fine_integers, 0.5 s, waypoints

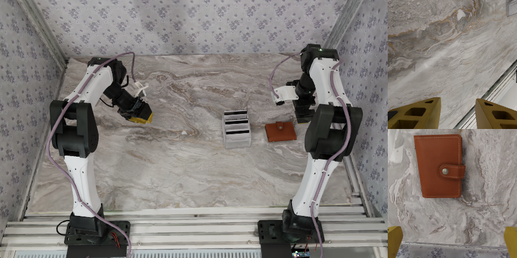R 394 -360 134, 0 -1 -100, 100 8 0, 92. L 351 162 125, -27 -59 -76, -30 -70 65, 28. Camera -166 -7 970, 50 0 -87, 0 -100 -1
39418,-35955,13396,21309,23017,-137,9208,35132,16224,12528,24002,-4917,-1996,2796

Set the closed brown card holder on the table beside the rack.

39228,-36032,13244,21369,23124,-224,9300,35186,16295,12496,24020,-4816,-1963,2774
